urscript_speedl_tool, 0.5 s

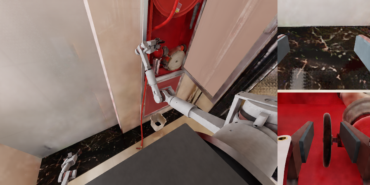R 193 196 900, 62 0 78, 0 100 -1, 36. L -634 1037 274, -36 68 64, 88 2 47, 78. Base. Head -29 41. Camera 1452, 0 66 75, 100 0 0

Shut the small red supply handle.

speedl(in_tool([0.028, -0.001, -0.044, 0.01, -0.38, -0.04]), a=5) # right
rq_move(131) # right
speedl(in_tool([0.000, 0.000, 0.000, 0.00, 0.00, 0.00]), a=5) # left
rq_move(0) # left
set_base([0.000, 0.000, 0.003])
set_head([0.00, 0.00])
